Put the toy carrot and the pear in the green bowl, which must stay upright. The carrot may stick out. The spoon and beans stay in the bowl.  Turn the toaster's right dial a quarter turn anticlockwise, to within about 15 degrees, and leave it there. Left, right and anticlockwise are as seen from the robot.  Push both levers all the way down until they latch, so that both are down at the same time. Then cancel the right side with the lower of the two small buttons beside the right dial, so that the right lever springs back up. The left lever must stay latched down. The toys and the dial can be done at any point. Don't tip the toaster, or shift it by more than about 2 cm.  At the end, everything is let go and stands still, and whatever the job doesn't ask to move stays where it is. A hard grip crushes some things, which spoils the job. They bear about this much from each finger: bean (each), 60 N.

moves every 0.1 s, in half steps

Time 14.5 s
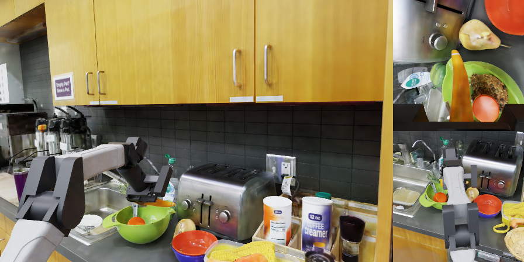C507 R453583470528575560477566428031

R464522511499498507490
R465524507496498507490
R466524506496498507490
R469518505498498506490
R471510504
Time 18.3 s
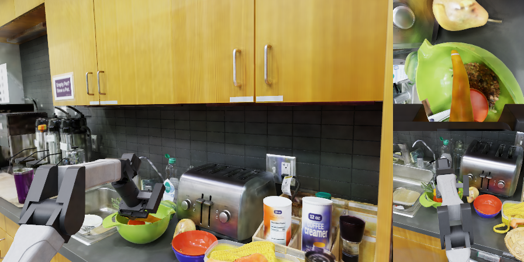C507 R444598472523580556475560424031

R495514503
R496514505
R496514505
R497512503
R499506504
hold
R503494503
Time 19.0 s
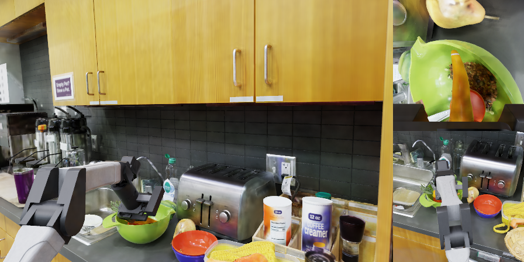C507 R443601473522581554475559423031

R503492503
R503492503
R502492501
R502494501
R502494501
R502494501
R502494501
R503494500
R502496501
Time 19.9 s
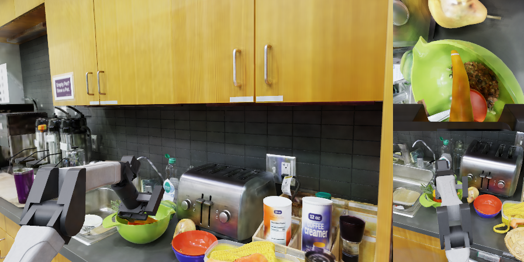C507 R443600473522580555475559423031

R501498498
hold
R501498498500500500519
R501498498500500500519
R500498500500500500518
hold
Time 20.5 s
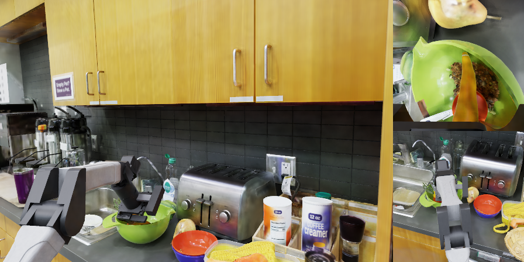C507 R444600473523580555475559423050

hold
hold
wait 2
R502470501506500500500
R503444505511500499500
R502414504523500498500
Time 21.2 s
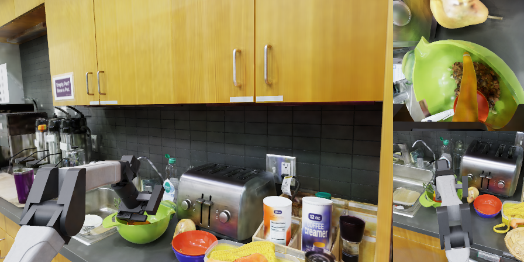C507 R444599474523579557475561425050

R503384503532500496500
R501376493525500498500
R500380487513500500500
R511400483509490487500
R526410485515480473500
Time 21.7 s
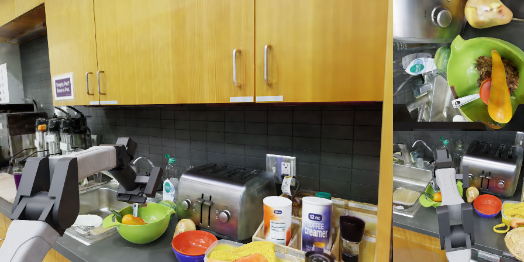C507 R444581475524571567479571433050

R534444479510470464500
R536466467501466459500
R543482465498464456505
R540494466495464456505
R534498466495462456506
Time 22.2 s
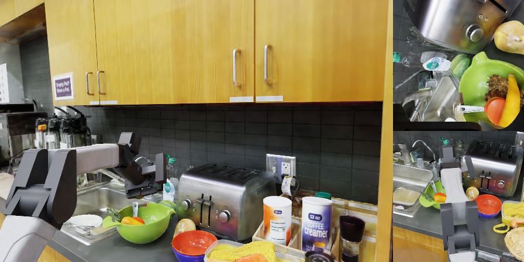C507 R451577473528562574510575434054

R530494465495460456500
R527488465496458455500
R530482465496460455500
R530482465498460456500
R530482465498460456500
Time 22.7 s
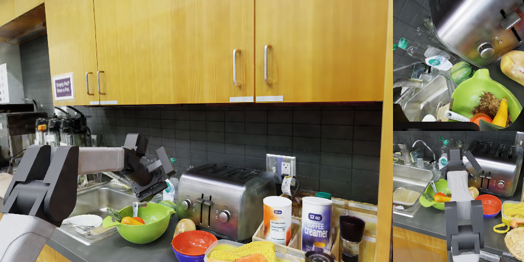C507 R456578470526556579543567439056

R530486465496458455506
R530488465496458455506
R528488466498458453505
R528488466499458455500
R527486465499458455500
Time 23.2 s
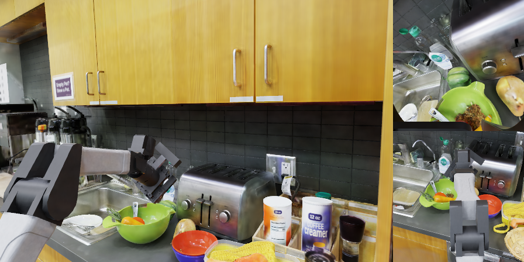C507 R462578468522551583569552450062

R527486465498460456500
R528486466499460455505
R528484466499458455505
R528484466499458455500
R528484466500458453500
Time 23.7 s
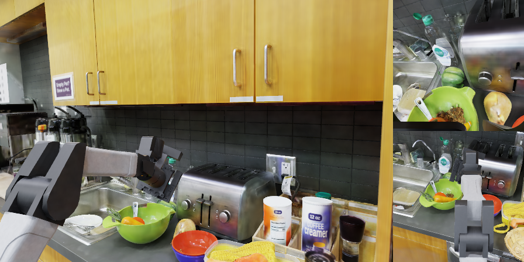C507 R469579464515547587591529469067

R527484468500458453500
R526484467500458453500
R524484468500458453506
R527484468502458454506
R536498467501466464500
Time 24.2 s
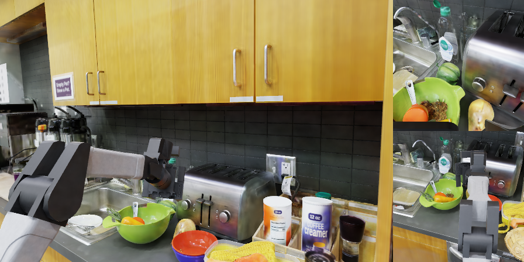C507 R475580461506546589600504491073

R544516464498474475500
R549530461497480482500
R549544461495482488500
R547554485496486492500
R542560507500488494500
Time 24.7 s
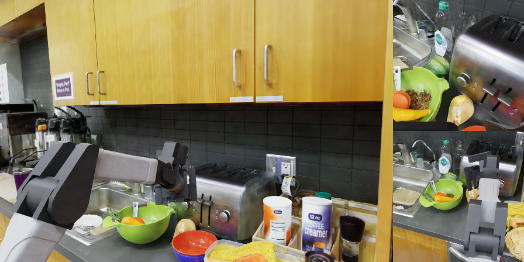C507 R485582457504545589600493499073

R528562516500490497500
R511562515496492502500
R504548514497494500500
R503532515500494500500
R501528514
